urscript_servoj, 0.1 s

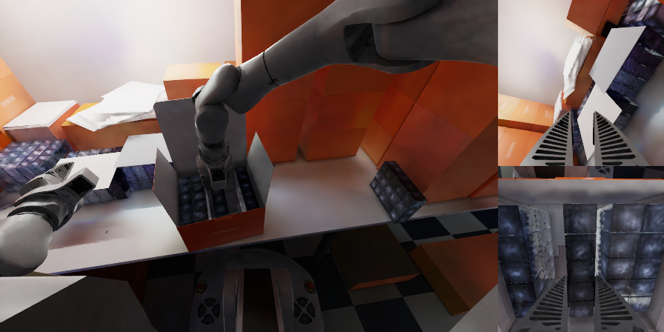R joints 33 4 -126 -81 -6 17 47, 335 138 142, 20 10 -97, -25 97 4, 46. L joints 133 40 -29 -154 16 54 4, 270 503 284, 85 41 -34, -14 -44 -88, 36. Base. Head 0 44. Camera -116 25 682, 71 0 -70, 0 -100 -1
servoj([0.5825, 0.0685, -2.1932, -1.4119, -0.0974, 0.2966, 0.8252]) # right
rq_move(157) # right
servoj([2.3293, 0.7050, -0.5019, -2.6812, 0.2791, 0.9350, 0.0695]) # left
rq_move(179) # left
set_base([0.000, 0.000, 0.0000])
set_head([0.0000, 0.7728])

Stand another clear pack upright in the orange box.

servoj([0.5824, 0.0681, -2.1936, -1.4121, -0.1015, 0.2966, 0.8222]) # right
rq_move(132) # right
rq_move(178) # left
